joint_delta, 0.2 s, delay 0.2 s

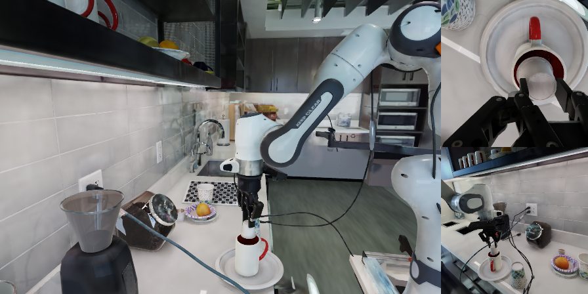R joints 93 -12 -112 -139 -24 142 -34, 464 -153 170, 0 -4 -100, -56 83 -3, 36. Camera 396 632 575, 20 -96 -20, -98 -20 0

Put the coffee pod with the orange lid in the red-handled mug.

R616391365514373541586464
